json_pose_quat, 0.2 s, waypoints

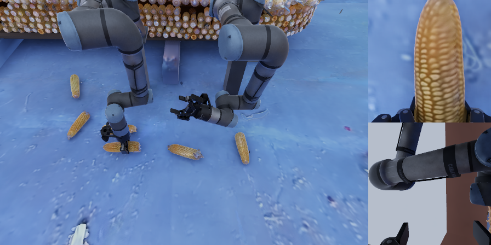R -457 61 367, -5 90 43, -2 43 -90, 87. L -479 327 29, 0 0 -100, 100 3 0, 57. Camera -1083 25 1047, 61 -1 -79, 0 -100 1
{"right": {"position": [-0.457, 0.061, 0.367], "rotation": [0.847, -0.532, -0.014, 0.022], "gripper": 0.087}, "left": {"position": [-0.479, 0.327, 0.029], "rotation": [0.002, 0.698, 0.717, 0.000], "gripper": 0.057}}

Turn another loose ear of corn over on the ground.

{"right": {"position": [-0.456, 0.061, 0.368], "rotation": [0.849, -0.529, -0.015, 0.021]}, "left": {"position": [-0.478, 0.327, 0.031], "rotation": [0.002, 0.701, 0.713, -0.001], "gripper": 0.017}}
